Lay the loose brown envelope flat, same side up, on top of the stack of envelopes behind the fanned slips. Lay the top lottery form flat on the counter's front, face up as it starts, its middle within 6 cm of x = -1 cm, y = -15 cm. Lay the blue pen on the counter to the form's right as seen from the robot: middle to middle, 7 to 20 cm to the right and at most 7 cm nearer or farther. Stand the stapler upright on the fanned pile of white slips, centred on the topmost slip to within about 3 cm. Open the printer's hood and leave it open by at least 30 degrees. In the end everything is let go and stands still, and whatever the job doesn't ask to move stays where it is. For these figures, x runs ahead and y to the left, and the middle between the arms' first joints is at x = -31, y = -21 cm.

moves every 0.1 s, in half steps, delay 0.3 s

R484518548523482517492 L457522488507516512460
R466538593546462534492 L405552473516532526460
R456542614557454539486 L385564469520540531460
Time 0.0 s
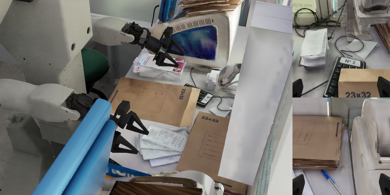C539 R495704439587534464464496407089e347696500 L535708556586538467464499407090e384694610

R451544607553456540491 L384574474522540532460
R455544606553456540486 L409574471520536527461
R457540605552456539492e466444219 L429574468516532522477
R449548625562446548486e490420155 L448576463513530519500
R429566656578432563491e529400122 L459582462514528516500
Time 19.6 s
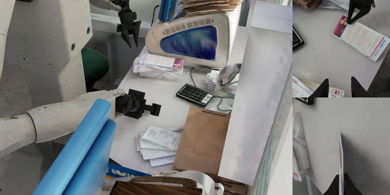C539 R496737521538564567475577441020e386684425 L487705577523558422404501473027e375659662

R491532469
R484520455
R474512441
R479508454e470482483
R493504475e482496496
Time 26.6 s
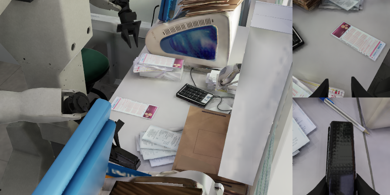C539 R474729450559577475459502409030e336683455 L487705577523558422404501473027e375659662

R588492543495430498490e616456352
R594494543495424498490e633456361
R601496551496418499490e648460374
R608498559496412499490e667464386
R620506567496418499490e679484412
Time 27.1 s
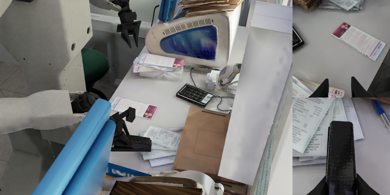C539 R485728462564577503502502400030e347676431 L487705577523558422404501473027e375659662

R633512575494422500490e691498435
R615510560494434500490e666498448
R596508548494446500490e640498458
R578502533494458500490e613494466
R560500519494470500490e588494472
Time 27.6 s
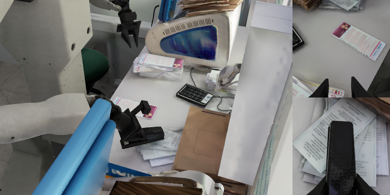C539 R498730472561576523534502406030e365675419 L487705577523558422404501473027e375659662

R544496505496480499490e561494480
R530492495497492499490e535496490
R516494490
R503500497
R498504501
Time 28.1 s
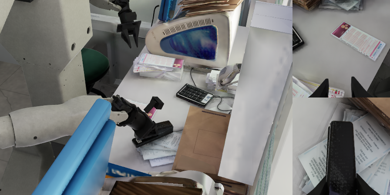C539 R507730476555577532551500414030e378674415 L487705577523558422404501473027e375659662

R498504501
R497504499
hold
hold
hold
hold
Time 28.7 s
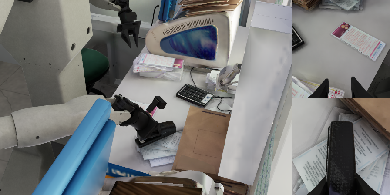C539 R508730476555577532550499414030e379674415 L487705577523558422404501473027e375659662

hold
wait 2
R522508509
R545516518
R540518517
R522516513
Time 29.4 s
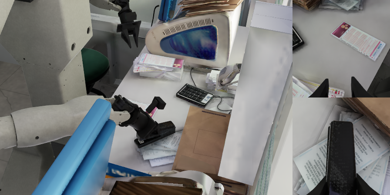C539 R508731476555577532550500414030e380675415 L487705577523558422404501473027e375659662

R506512504499498498514e510494492
R500512494498500501511e510488486
R505502490498500501530
R506498487497502499522
R500502494498500501513
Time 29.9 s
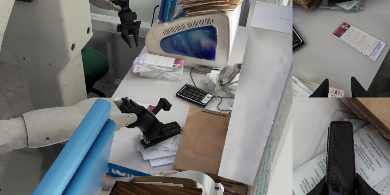C539 R512736481554577534551501414040e385678418 L487705577523558422404501473027e375659662

R497506497
R498504494
R496506495
R497504497
hold
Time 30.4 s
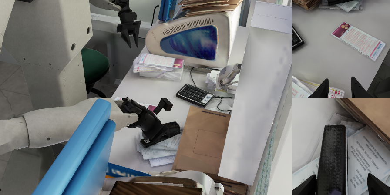C539 R514734479556576533551500414061e386677417 L487705577523558422404501473027e375659662

hold
hold
R497500503500500500483
R496500508500500500483
R496500508500500500461
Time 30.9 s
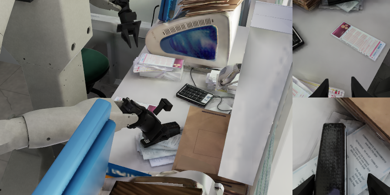C539 R514735479555577533551500414061e386677417 L487705577523558422404501473027e375659662

R499500504500500500472
R501498502500502500484
R501496502500502500485e506488487
R499492503500500500485e508484482
R498486501500498500485
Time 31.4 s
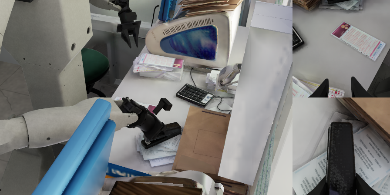C539 R513735479555577533551500414030e386676416 L487705577523558422404501473027e375659662

R510488486
R518490481
R516496486
R513502489
R509504495e509490490
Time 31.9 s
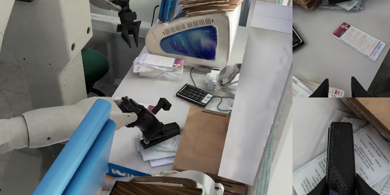C539 R513735479554577533551501414030e387675414 L487705577523558422404501473027e375659662

R506504498e511490490
R505498496500500500514
R504498494499500498511
R503498497499502498509
hold
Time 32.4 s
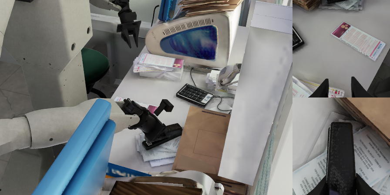C539 R515735478555577533551500414031e389673413 L487705577523558422404501473027e375659662

hold
hold
R501500502500500500522
R501502502500500500522
R501502502500500500512
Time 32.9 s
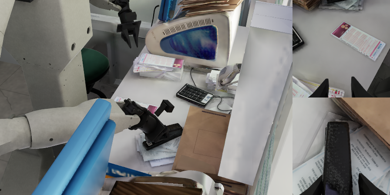C539 R515735477556577532551499414040e389673413 L487705577523558422404501473027e375659662

hold
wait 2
R496458495
R491418493
R487416475498514494495
R487444447495532491495
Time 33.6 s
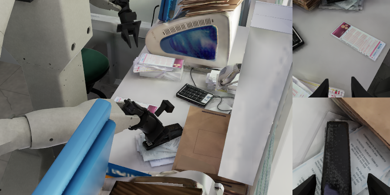C539 R514734477555577532550500414061e387673412 L487705577523558422404501473027e375659662

R470492434495548493488
R452530437498558494491e427514522
R455536423497566491486e429522534
R461530416497568491491
R472534417497558491492
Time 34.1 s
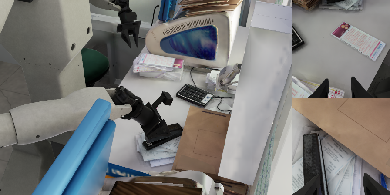C539 R514719464567573513527493404049e380671412 L487705577523558422404501473027e375659662

R474550429500546494500
R484566431499530498500
R492570431499518498500
R499542456499508498500e492512518
R501510480e495510515
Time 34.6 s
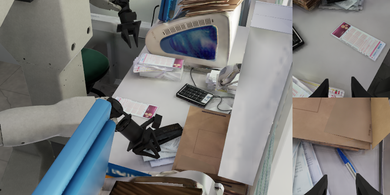C539 R507730442570567476477489403034e368677420 L487705577523558422404501473027e375659662

R502498506
R499504515
R499502509
R499500504
hold
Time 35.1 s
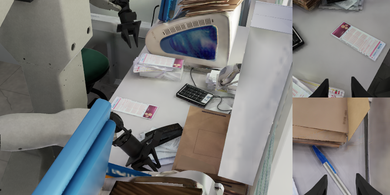C539 R507734435570566472473488404034e367678422 L487705577523558422404501473027e375659662

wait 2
R511536496502492499500
R524570491504484501500
R517566481501492502500
R511530479
R504516494499502498496
R501522497
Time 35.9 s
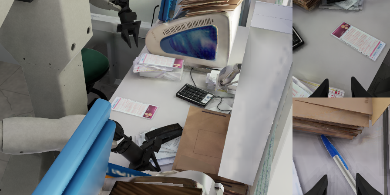C539 R508744437571568480481491402034e368679422 L487705577523558422404501473027e375659662

R497520499500500500482
R494518496501500502485
R483516493499502503486
R476512498499500503494
R468514505499500504489
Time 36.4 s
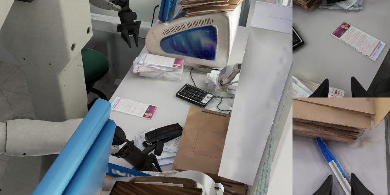C539 R511745436573565479480491402014e369680423 L487705577523558422404501473027e375659662

R466514506499500504493e476496504
R464498507499500504493
R465484508499500504493
R458474513
R457464511
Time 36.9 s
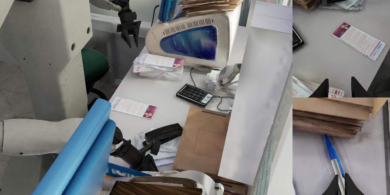C539 R507745438573565479480491403008e366679423 L487705577523558422404501473027e375659662

R448464515
R437468521
R455484512
R481496500e482492502
R499500492e494502506
